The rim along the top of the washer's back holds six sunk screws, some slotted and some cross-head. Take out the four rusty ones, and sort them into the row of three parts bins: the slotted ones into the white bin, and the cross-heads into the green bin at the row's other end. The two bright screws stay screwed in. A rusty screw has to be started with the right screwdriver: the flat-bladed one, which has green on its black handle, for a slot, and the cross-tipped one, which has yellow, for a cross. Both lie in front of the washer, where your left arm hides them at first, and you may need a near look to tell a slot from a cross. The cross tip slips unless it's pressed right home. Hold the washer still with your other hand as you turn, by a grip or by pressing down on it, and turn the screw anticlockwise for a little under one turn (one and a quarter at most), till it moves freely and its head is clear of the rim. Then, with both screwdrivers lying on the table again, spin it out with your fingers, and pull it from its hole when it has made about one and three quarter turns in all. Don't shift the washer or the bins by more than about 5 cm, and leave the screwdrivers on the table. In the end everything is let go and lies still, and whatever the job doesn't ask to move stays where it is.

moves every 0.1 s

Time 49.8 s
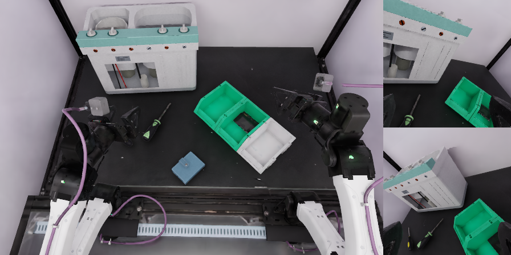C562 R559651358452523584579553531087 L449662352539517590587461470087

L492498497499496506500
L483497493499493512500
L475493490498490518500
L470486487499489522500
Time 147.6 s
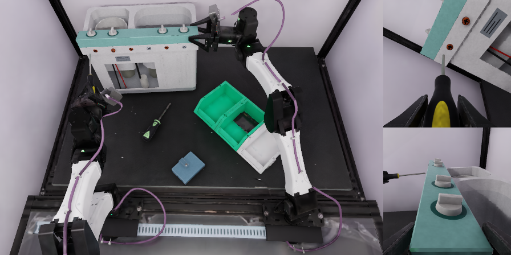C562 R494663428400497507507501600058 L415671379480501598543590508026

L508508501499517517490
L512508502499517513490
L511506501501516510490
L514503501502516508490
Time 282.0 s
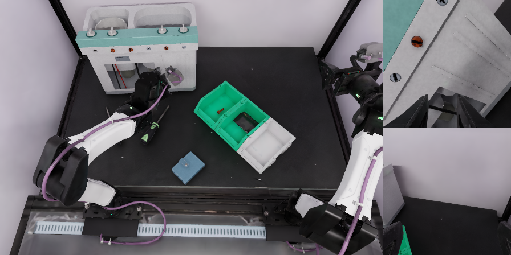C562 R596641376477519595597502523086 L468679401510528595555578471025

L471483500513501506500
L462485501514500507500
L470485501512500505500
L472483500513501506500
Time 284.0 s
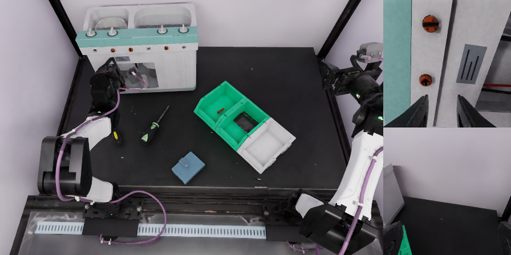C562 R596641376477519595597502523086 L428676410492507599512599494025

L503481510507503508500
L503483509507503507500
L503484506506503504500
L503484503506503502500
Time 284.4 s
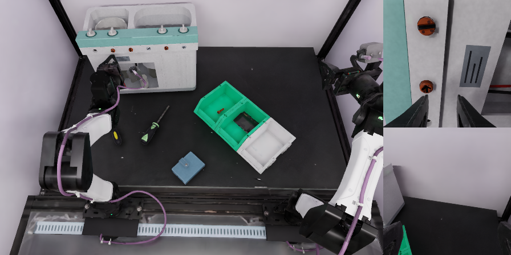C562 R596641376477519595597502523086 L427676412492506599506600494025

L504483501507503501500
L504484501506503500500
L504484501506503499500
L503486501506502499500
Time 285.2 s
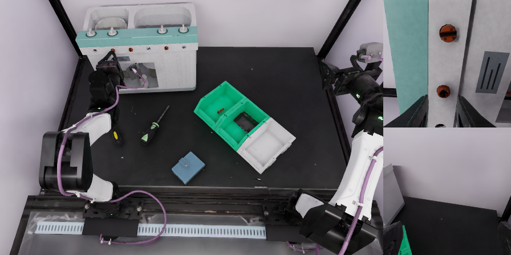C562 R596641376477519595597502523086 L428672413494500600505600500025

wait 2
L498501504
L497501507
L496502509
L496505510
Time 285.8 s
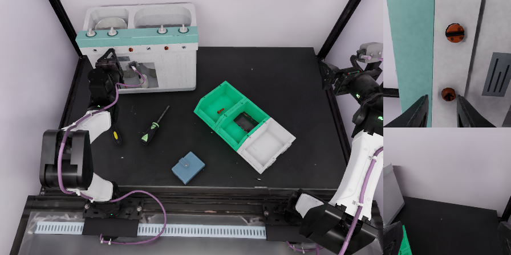C562 R596641376477519595597502523086 L428671414494499600505600501025

L496506509
L498504508
L498503506
L499503506
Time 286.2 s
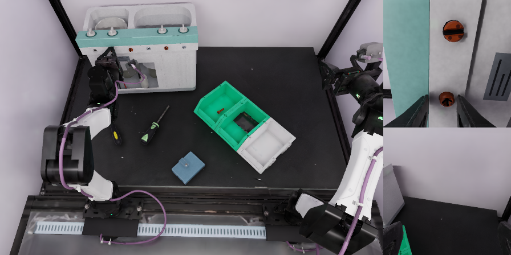C562 R596641376477519595597502523086 L427671417494499600505600501025

L499504504
L499504503
L499505501
L499504501
L499504501
L499504501
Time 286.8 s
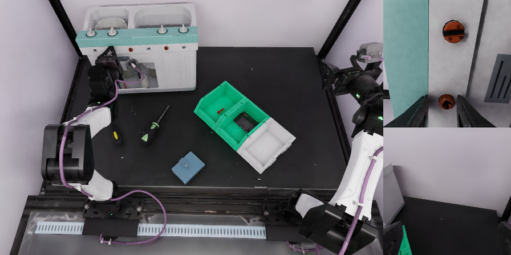C562 R596641376477519595597502523086 L427671417494500600505600501025

L499504501
L499503501
hold
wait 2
L500501500500500500491
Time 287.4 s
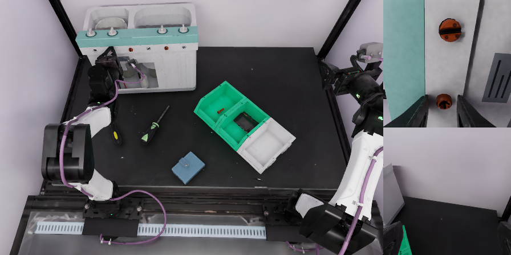C562 R596641376477519595597502523086 L427672418494500600505600500024

L500501501500500500491
L500502501500500500478
L500502501499500500483
L500501501500500500488
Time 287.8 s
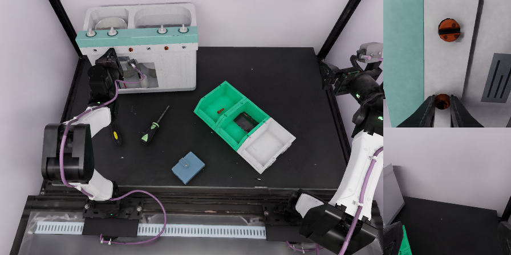C562 R596641376477519595597502523086 L427672418494500600506600500013

L500501501500500500488
L500500501500500500488
L499501500501500479490
L499501500502501457490
L499501500503501437490
L499500500504501427490
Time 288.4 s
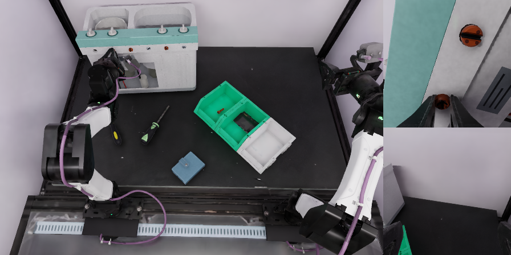C562 R596641376477519595597502523086 L427672418495501600539592501013

L499500500504501421490
L499500499504501419490
L499500499504501418490
L499500499504501418490
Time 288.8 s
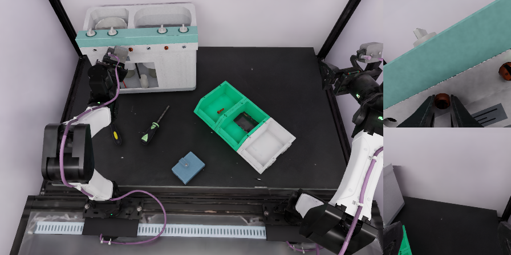C562 R596641376477519595597502523086 L427672418495501600590542504013

L499500499504501417490
L499500498504501417490
L499500498504500417490
L498500498504500418490
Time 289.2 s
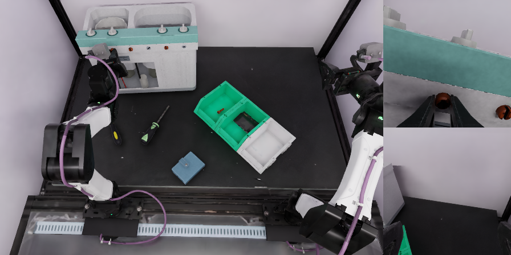C562 R596641376477519595597502523086 L427672418496500600595468504013

L498500498504500418490
L498500498504500418490
L498500498504500418490
L498500498504500418490
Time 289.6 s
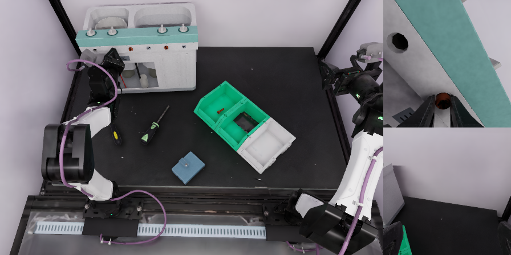C562 R596641376477519595597502523086 L427672417496500600546411502013

L498501498502500440514
L498501498502499462509
L497501498501499480508
L498500498501499491500
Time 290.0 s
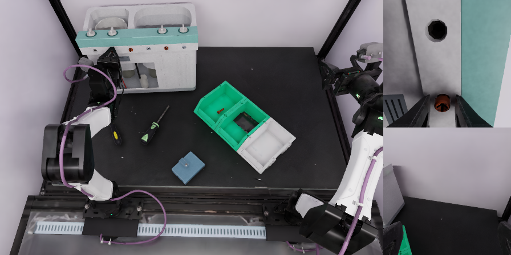C562 R596641376477519595597502523086 L427672417496500600507400500022

L498501498500498496500
L498501498
L498501498
L499501498498499523500
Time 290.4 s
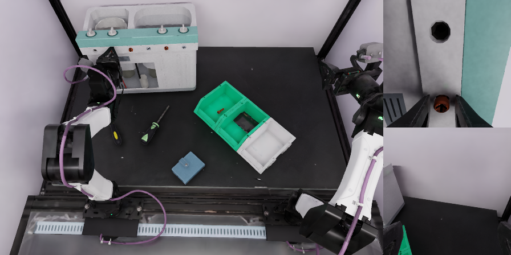C562 R596641376477519595597502523086 L427672417495500600505400500022

L499501498497498545500
L499501498496498565500
L499501498496498575500
L499501498496498580500
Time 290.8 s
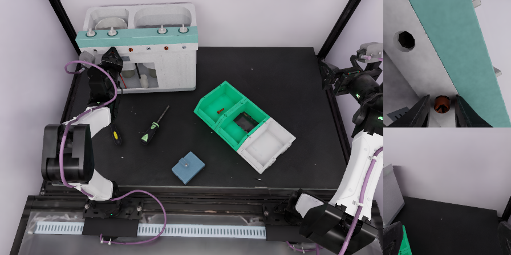C562 R596641376477519595597502523086 L427672417495500600552415502022

L500501498496498583500
L500501498495498585500
L500501498495498585500
L500501498495498585500
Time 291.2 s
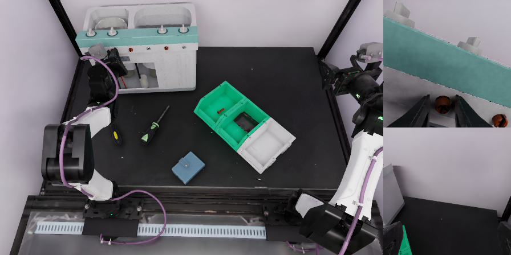C562 R596641376477519595597502523086 L427672417495500600596473504022

L500502498495498585500
L500501498495498585500
L500502498495498585500
L500502498495498585500
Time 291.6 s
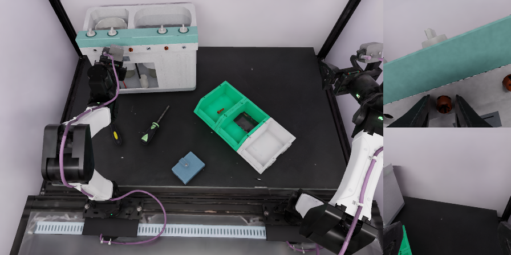C562 R596641376477519595597502523086 L427672417495500600588547504022

L500502498495498585500
L500502498495498585500
L500502498495498585500
L500502498496498563478
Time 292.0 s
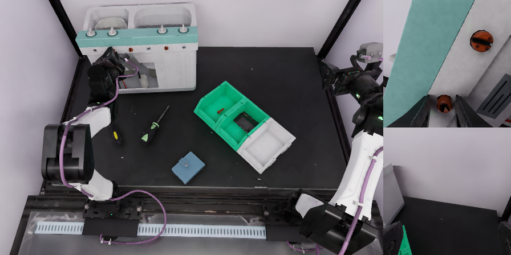C562 R596641376477519595597502523086 L427672417495500600533594501018

L499502498498498541478
L499500498499499523488
L499500498500499513488
L499500498500499508488
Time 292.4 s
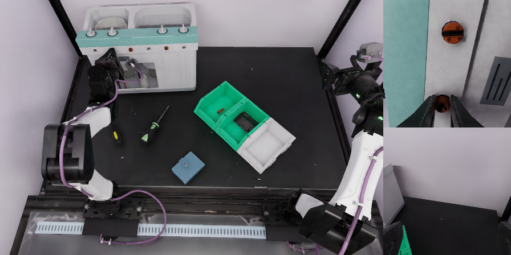C562 R596641376477519595597502523086 L427672417495501600509600500013

L499501498501500483490
L499501498502500460490
L499501498503500439490
L499501497504501427490
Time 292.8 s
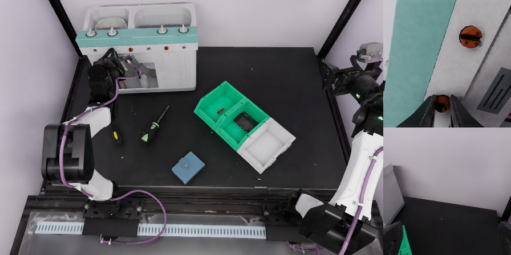C562 R596641376477519595597502523086 L427672417495501600538593501013

L499501497504501420490
L499501497504501417490
L499501497504501416490
L499501497504501415490
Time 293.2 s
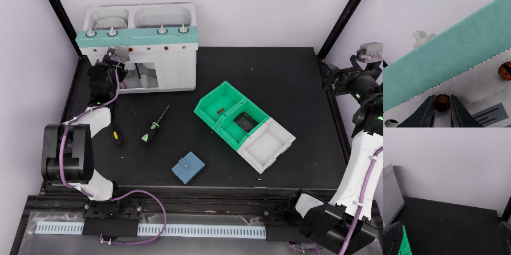C562 R596641376477519595597502523086 L427672417495500600589545504013

L499501497504501415490
L500500497504501414490
L499501497504501414490
L499501497504501414490
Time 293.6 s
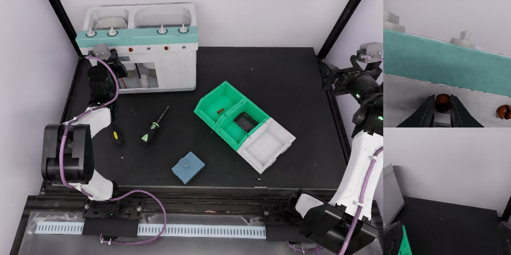C562 R596641376477519595597502523086 L427672417495500600595471504013

L500500497504501415490
L500500497504501415490
L500500497504501415490
L499500496503501415490
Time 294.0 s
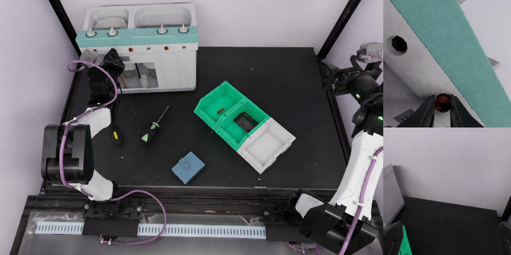C562 R596641376477519595597502523086 L427673417495500600549413502013

L499500495502501437490
L500500494501500459490
L500500492500500478490
L500500490500500488490
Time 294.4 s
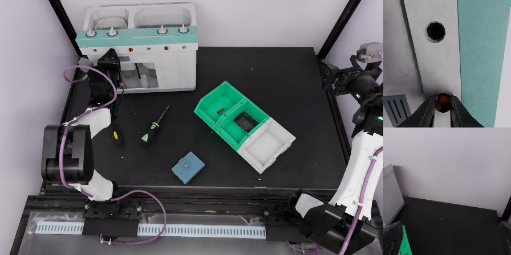C562 R596641376477519595597502523086 L427673417495500600511401500013

L500500490500500492490
L500500492500500495490
L500500495500499496490
L500500496499499497490
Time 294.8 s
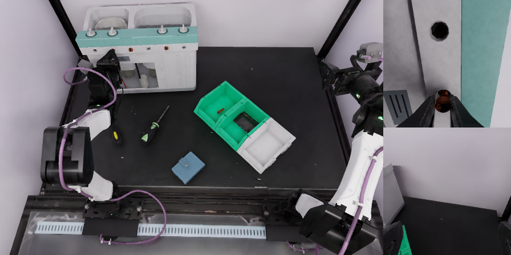C562 R596641376477519595597502523086 L427673416495499600507400500013

L500500496
L499500496
L499500496
L498500497
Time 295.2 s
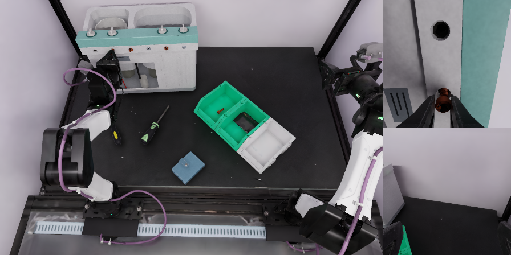C562 R596641376477519595597502523086 L427673415495500600506400500013

L499500498
hold
hold
hold
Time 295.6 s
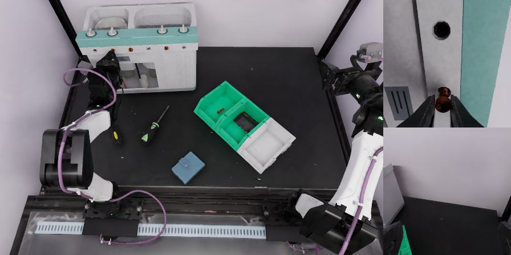C562 R596641376477519595597502523086 L427673414495500600505400501013

hold
L499501494
L500501488
L500501483
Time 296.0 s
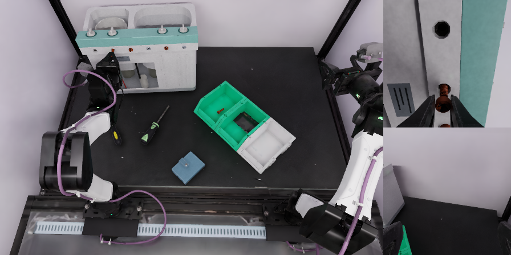C562 R596641376477519595597502523086 L427672412494500600505400501013

L500501482
L507502475499502502490
L514505467498504503490
L517508464496504504490
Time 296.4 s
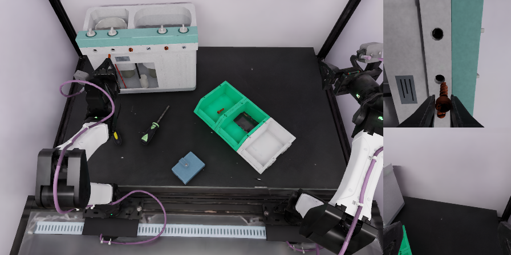C562 R596641376477519595597502523086 L427671403492498600505400498013

L531510475494507509490
L542513489490508514490
L546520499487509517490
L548524503486509520490
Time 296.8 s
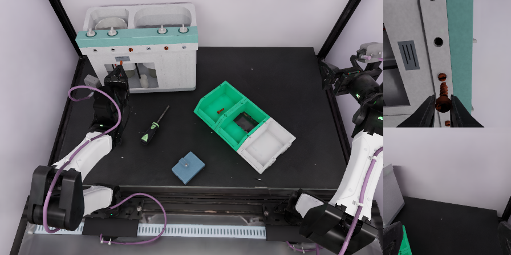C562 R596641376477519595597502523086 L438672396499502600513401503013

L546516504488508521490
L544508505491508521490
L546506506491509521490
L546509506491509522490
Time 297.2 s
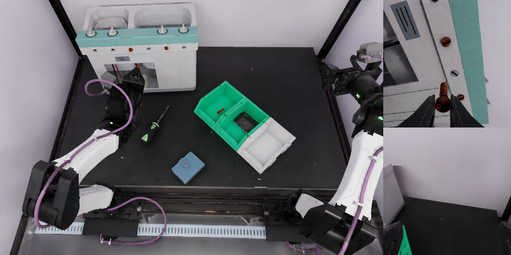C562 R596641376477519595597502523086 L452673396506510599529405508013

L544511505491509521490
L546512505491510521490
L546512504492510522490
L544510504493510521490
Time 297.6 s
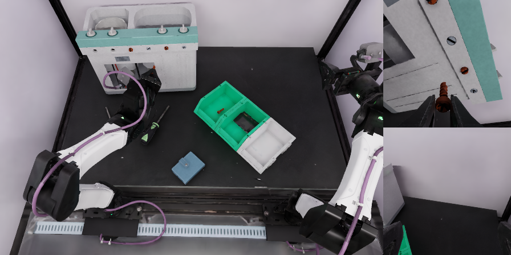C562 R596641376477519595597502523086 L465675396512518598545411510013

L547510504493511521490
L547511503493512522490
L545510504493511520490
L547512502494512521490
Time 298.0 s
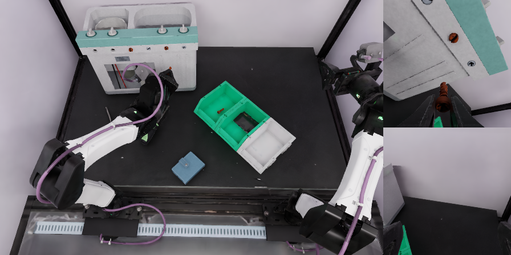C562 R596641376477519595597502523086 L478676396518524595559420509013

L548513502494513522490
L544513502494512521490
L546512502494513521490
L547512501495514522490
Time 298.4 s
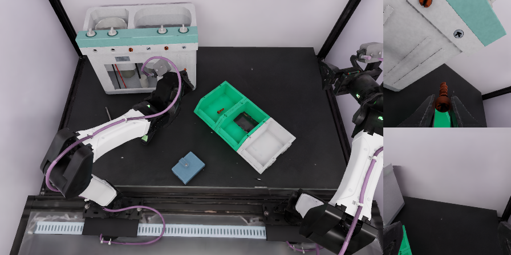C562 R596641376477519595597502523086 L490677396523531592572430505013

L545512501495513520490
L544517500494516522490
L541522500493517523490
L536526500492520525490
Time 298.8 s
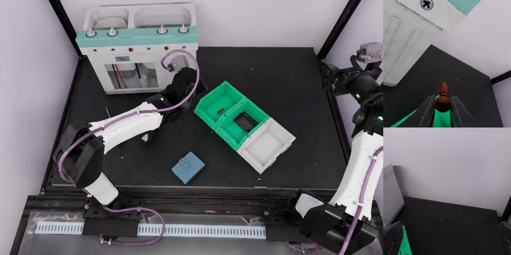C562 R596641376477519595597502523086 L501679397527538588582443499013

L534529499491523525490
L529533497490526525490
L526534497489527524490
L524535497489528523490
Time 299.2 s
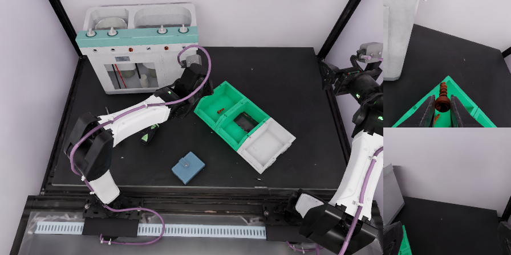C562 R596641376477519595597502523086 L508684397534550580591461486013

L522534497490528523490
L519535498490528522490
L519534497490529522490
L519533497491529521490
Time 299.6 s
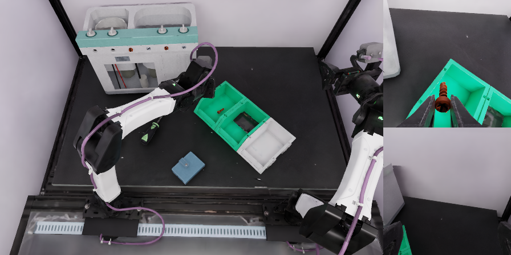C562 R596641376477519595597502523086 L511691397537561570593476472013

L519533496491530521490
L517534495491530520490
L517534495491530520490
L516536495491530519490
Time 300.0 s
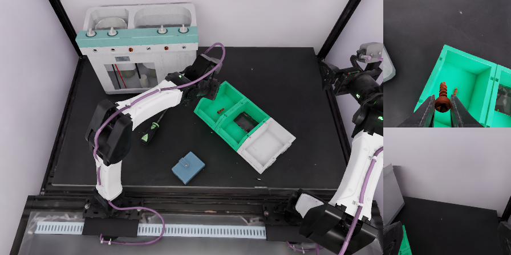C562 R596641376477519595597502523086 L515698398539573557586492450013

L516538495490530519490
L515545495490527517490
L514552497489524516490
L511555497489518513490
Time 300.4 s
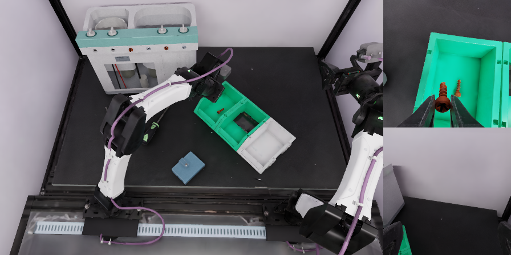C562 R596641376477519595597502523086 L519708400536582545575503434013

L510551498489513509490
L508542498491509505490
L507527498493507502490
L508520500494505500490
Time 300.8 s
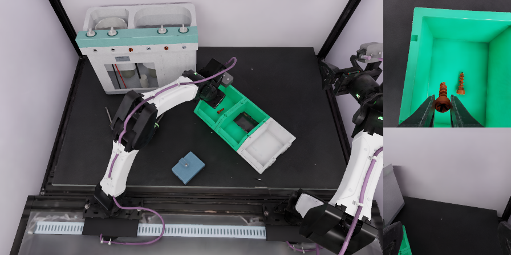C562 R596641376477519595597502523086 L519719400532587539572505430013

L509518501494505500490
L509520501494505500490
L507523499493505500490
L506523497493504501490
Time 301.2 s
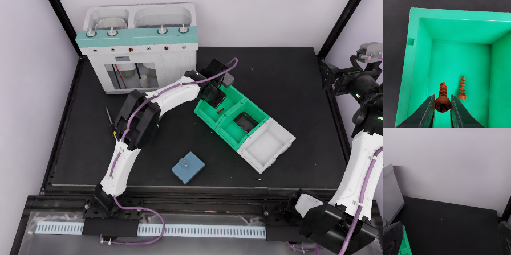C562 R596641376477519595597502523086 L520722401532587538571505430013

L506521498494504500490
L507520499494504500490
L507520499494504500490
L507517499494504500490
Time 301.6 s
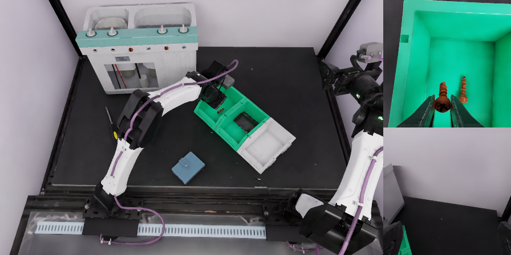C562 R596641376477519595597502523086 L521725401531588537571505430013

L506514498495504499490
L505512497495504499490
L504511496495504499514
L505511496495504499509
